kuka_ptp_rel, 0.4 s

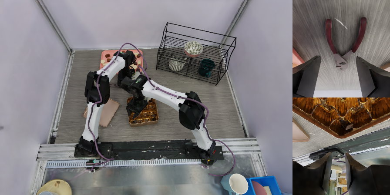R joints 57 123 109 -74 -12 92, 174 89 116, -15 14 -98, -57 -82 -3, 25. L joints -21 138 117 -70 -1 70, 438 180 32, 0 1 -100, -100 1 0, 66. Camera -133 0 939, 45 2 -89, 2 -100 -1

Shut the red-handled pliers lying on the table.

R: GRIP(24.8)
L: PTP_REL {A1 -0.24, A2 -0.23, A3 3.19, A4 -3.03, A5 -0.42, A6 -0.18}
L: GRIP(67.0)
